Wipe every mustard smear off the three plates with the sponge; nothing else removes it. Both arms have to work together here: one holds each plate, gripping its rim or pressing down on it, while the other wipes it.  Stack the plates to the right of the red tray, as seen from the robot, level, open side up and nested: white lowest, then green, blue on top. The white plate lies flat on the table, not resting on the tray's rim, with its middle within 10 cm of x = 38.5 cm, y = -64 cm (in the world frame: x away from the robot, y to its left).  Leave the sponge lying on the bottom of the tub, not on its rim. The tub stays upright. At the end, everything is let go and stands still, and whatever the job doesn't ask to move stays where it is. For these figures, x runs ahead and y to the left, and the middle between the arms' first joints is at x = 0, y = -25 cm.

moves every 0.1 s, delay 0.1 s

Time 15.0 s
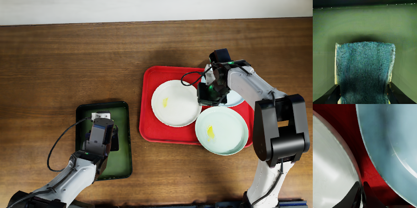C569 R538719334472596500596528497004 L454715311492579560600504509039

L501455510505500499490
L501448509505500499490
L501457511507500499490
L509459511506502498490
L515462508503505499490
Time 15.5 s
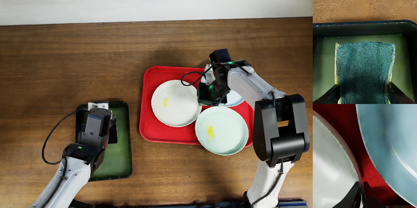C569 R538719334472596500596528497004 L455701314492578562600503508039

L516463509504506499490
L528473513506510498490
L537487511505514499490
L541495510503516500490
L542498511502517500490
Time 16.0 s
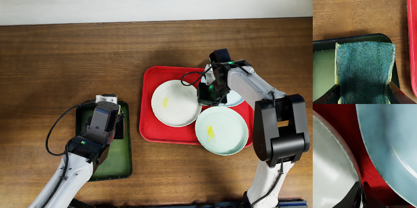C569 R538719334472596500596528497004 L464694316499577564600503497039

L544498512502517500490
L544498512502517499490
L546498512502518499490
L546498512502518499490
L546498511502518499490
